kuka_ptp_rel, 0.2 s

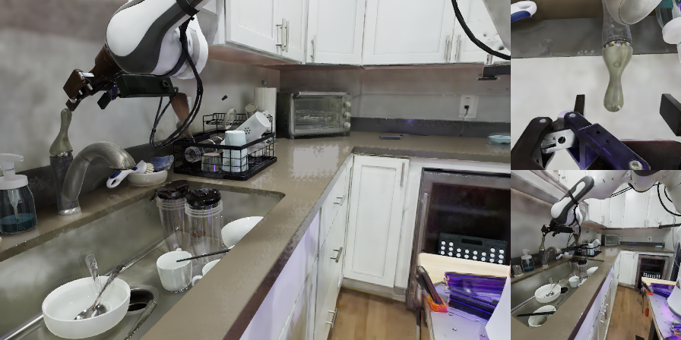R joints 5 29 -8 -94 9 174 -4, 854 -45 259, 76 -5 -64, 7 100 0, 74. Camera 233 519 302, 35 -90 -24, -93 -36 1

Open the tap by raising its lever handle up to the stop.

PTP_REL {A1 0.01, A2 0.04, A3 -0.01, A4 0.07, A5 0.00, A6 -0.03, A7 0.01}
GRIP(74.9)
